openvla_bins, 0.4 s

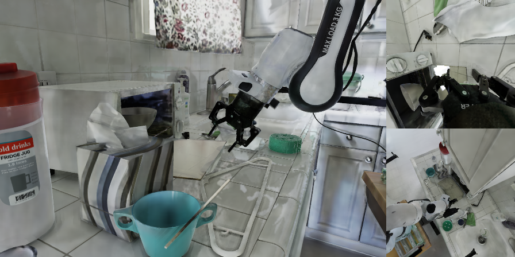R 79 38 742, -48 76 45, 74 62 -25, 66. Camera 257, 2 -97 -24

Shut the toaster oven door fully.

128 128 128 128 128 128 200
